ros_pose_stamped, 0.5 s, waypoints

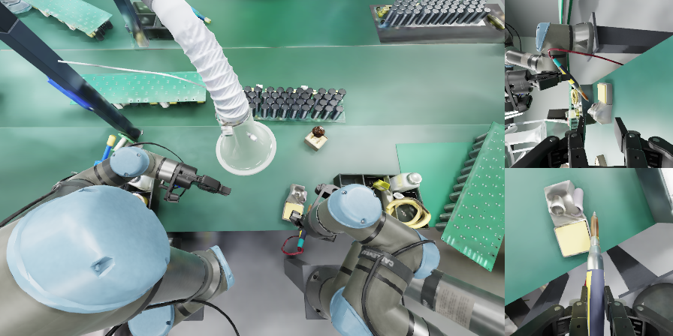R 195 -159 144, -8 5 -100, -49 -87 0, 22. L 321 92 130, -30 -90 -31, 10 29 -95, 40. Camera 164 3 807, 34 0 -94, -1 -100 0
right_pose: {position: {x: 0.1954, y: -0.1586, z: 0.1442}, orientation: {x: -0.967, y: 0.251, z: 0.042, w: 0.012}}
right_gripper: {position: 0.0222}
left_pose: {position: {x: 0.3211, y: 0.0923, z: 0.1296}, orientation: {x: -0.128, y: -0.799, z: 0.580, w: 0.093}}
left_gripper: {position: 0.0396}

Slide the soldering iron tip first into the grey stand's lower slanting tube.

right_pose: {position: {x: 0.2077, y: -0.1239, z: 0.1414}, orientation: {x: -0.961, y: 0.268, z: 0.060, w: 0.018}}
right_gripper: {position: 0.0000}
left_pose: {position: {x: 0.3211, y: 0.0922, z: 0.1296}, orientation: {x: -0.127, y: -0.799, z: 0.580, w: 0.093}}
left_gripper: {position: 0.0403}
